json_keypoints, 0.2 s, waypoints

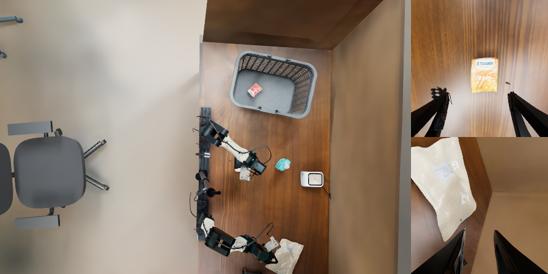R 411 -463 133, 76 -50 -42, 27 -34 90, 36. L 226 65 99, 0 -23 -97, -100 2 -1, 78. Camera -56 186 2009, 3 2 -100, 100 3 3
{"right": {"points": [320.2, -402.6, 183.5, 403.3, -453.2, 107.9, 418.5, -472.4, 158.1]}, "left": {"points": [225.7, 92.7, 215.4, 176.6, 65.7, 98.5, 274.9, 63.7, 99.0]}}

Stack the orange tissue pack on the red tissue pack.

{"right": {"points": [320.4, -402.0, 183.0, 403.2, -452.7, 107.2, 418.6, -471.9, 157.5]}, "left": {"points": [221.6, 87.4, 207.3, 169.9, 60.3, 91.4, 268.3, 55.3, 90.6]}}
